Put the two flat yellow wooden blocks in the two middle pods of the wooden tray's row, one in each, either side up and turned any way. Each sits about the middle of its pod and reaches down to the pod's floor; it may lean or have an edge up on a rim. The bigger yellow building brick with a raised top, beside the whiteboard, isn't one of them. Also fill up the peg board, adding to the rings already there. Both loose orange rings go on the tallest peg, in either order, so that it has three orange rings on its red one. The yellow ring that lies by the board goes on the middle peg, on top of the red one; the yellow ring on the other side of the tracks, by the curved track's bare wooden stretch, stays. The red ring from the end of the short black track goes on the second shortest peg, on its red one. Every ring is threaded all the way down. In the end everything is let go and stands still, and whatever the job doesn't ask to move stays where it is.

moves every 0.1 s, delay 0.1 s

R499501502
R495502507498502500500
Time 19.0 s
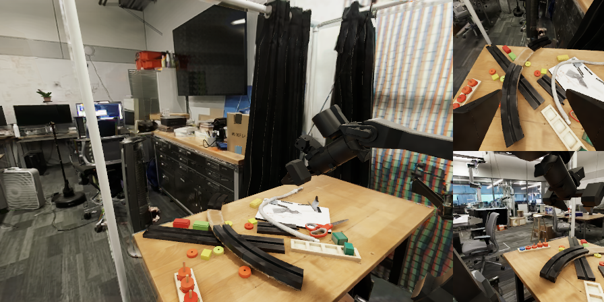C514 R547562406450565557576501565086

R491505514495504499500
R487508521493507498500
R484513527492509498500
R481519532491510497500
R479525535490511497500
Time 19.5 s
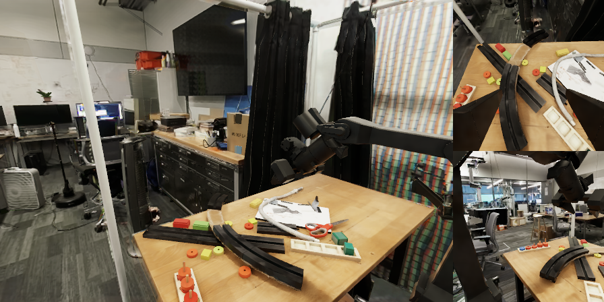C514 R541567415458572555582504557086

R477530537489512496500
R477536539489513496500
R478542538490513496500
R479547535491513495500
R482549532492513495500
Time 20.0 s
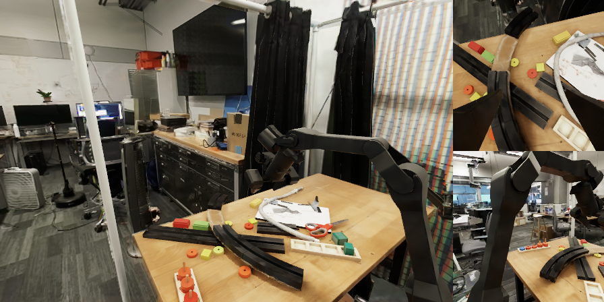C514 R530588435477585547593506535086

R485550528492513495500
R488548523493512496500
R491544519495510496500
R494537514496508496500
R495527510497506497500
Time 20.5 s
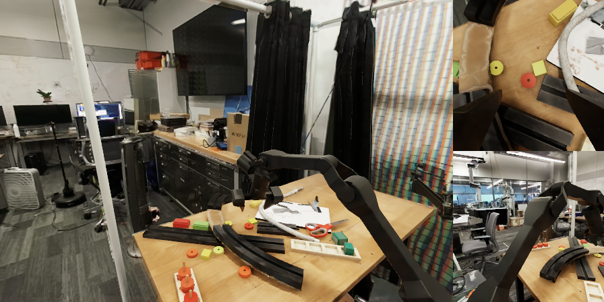C514 R524612446493591540599500517086

R498516506498504499500
R499506502
hold
hold
hold
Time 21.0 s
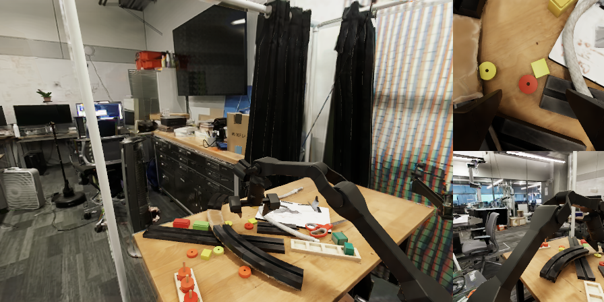C514 R524617447496592539599499513086

hold
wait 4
R499504501500501500461
R497509502500502500461
R496512501500503500475
R495513501500504500500
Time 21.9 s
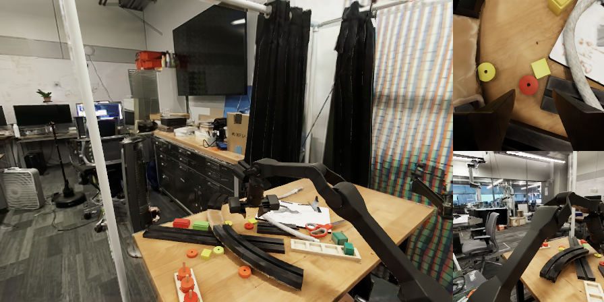C514 R523619447497592539599499511044

R496511502500504500508
R497511502500503500500
R497511503500502500500
R498512503500502500500
R499510504
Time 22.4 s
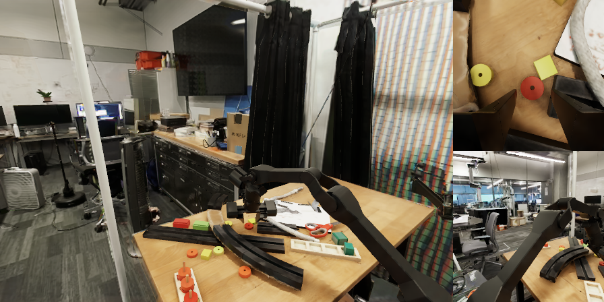C514 R522625448499592539600498506046

R500508504
R499506504
R499504503
R500503502
hold
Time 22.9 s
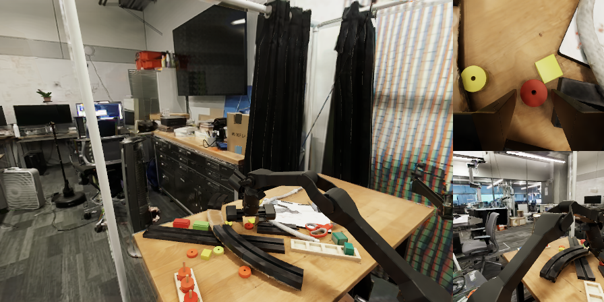C514 R521628449499592539600499505046

R500501501500500500480
R500501500500500500480
R499501500500500500491
R500500500500500500493
R500499500501500500493
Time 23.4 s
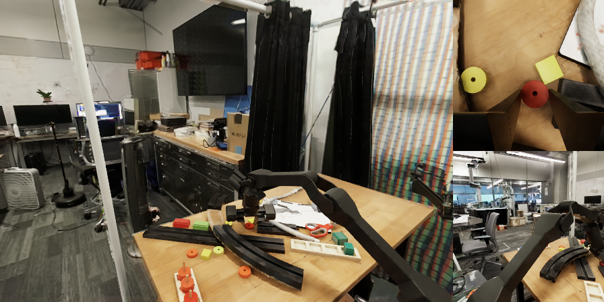C514 R521628449499592539600499505033

R501501500500500499493
R500498499500500500504
R500495498
R500491495
R500487494
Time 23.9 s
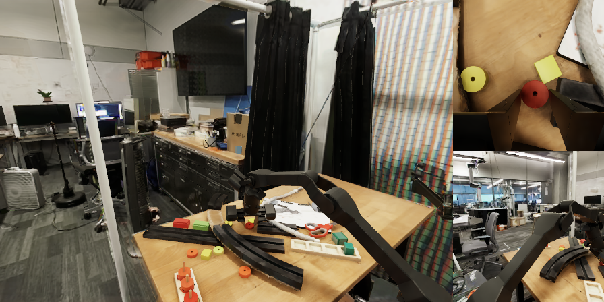C514 R522627449500592539600498505033

R501486493
R500486494
R500487494
R500486494
R500485494
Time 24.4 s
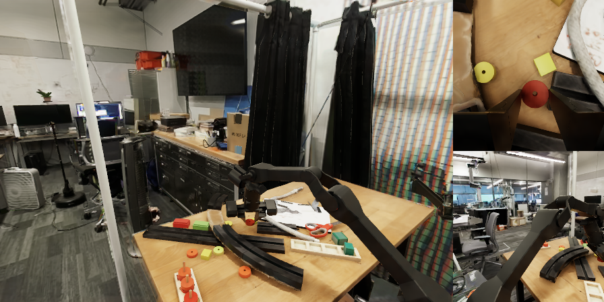C514 R522621446500592539600498505033

R500485494
R500486494
R500486494
R500491496
R500495498
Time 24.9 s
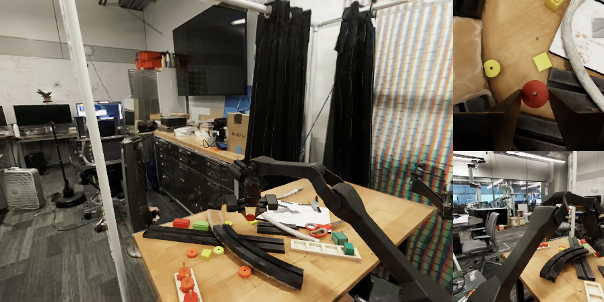C514 R522614443499592539600498505033

R500499500
hold
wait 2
R494500494500498500500
R478499478500491500500
R459501455500483499500
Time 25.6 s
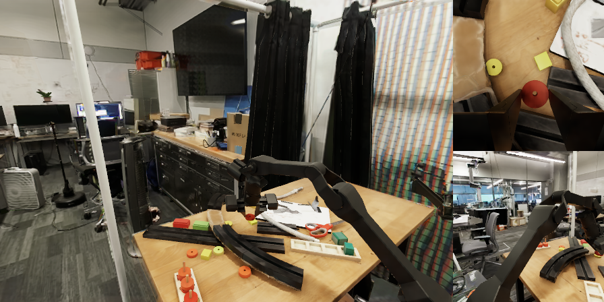C514 R520614441499592539600498507033

R444502430500475499500
R440502410500469500500
R443503395499466500500
R452504387500464500500
R464504384500465500500
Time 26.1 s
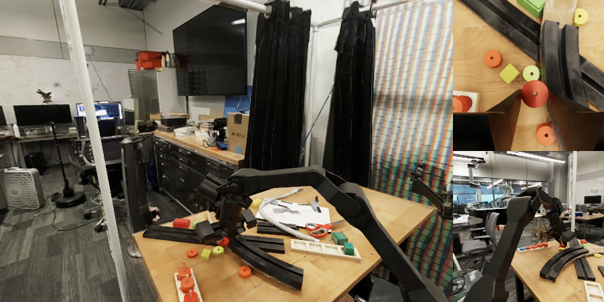C514 R494615400481592534585498553033

R478505391500467500500
R490505407500472500500
R498504430500479500500
R500502457500487500500
R501500484500495500500
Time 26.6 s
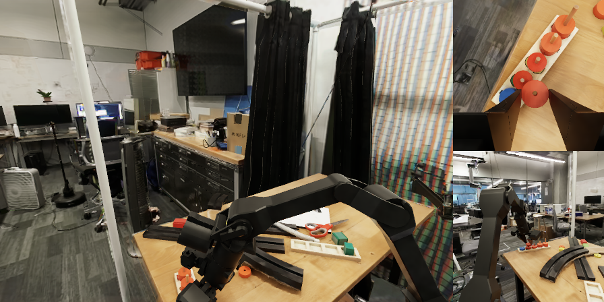C514 R486616353466592520549499587033

R501500498
hold
hold
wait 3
R495502501
R491503502
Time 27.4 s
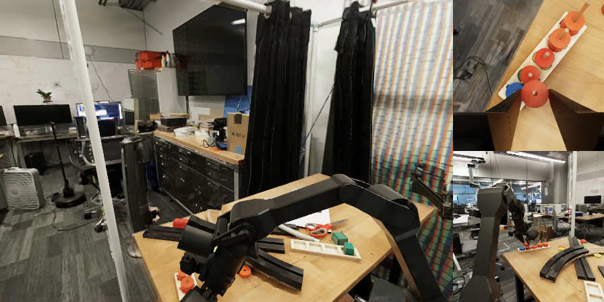C514 R486617352466592520548499588033

R488502504
R489502505501500501500
R491502504
R492502503
R494501502
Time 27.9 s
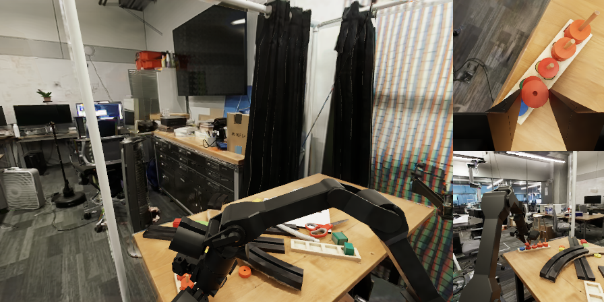C514 R481618354465592520548499588033

R496501501
R498503501
R499502501
R500503501
R500503501
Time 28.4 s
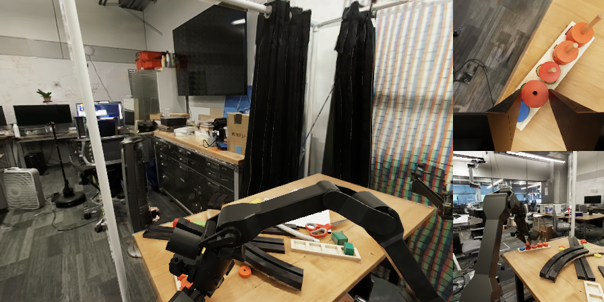C514 R480619355465592520548499588033

R500505500
R500507500
R500506500
R500506500
R500504500
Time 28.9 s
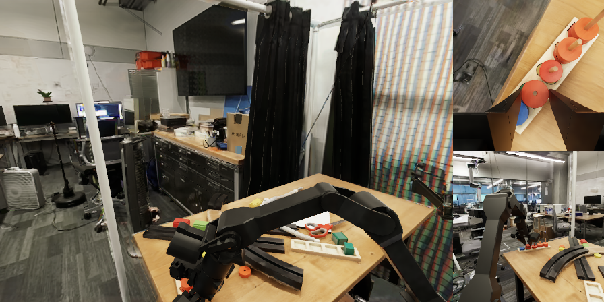C514 R480622355465592520548499588033

R500504500
R500502501500500500515
R500500501500500500515
R500500500500500500509
hold
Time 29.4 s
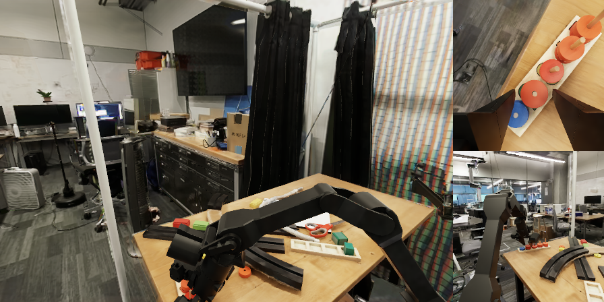C514 R480623355465592520548499588046

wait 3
R501497500
R501493500
R500488500
R500485500
R503486499
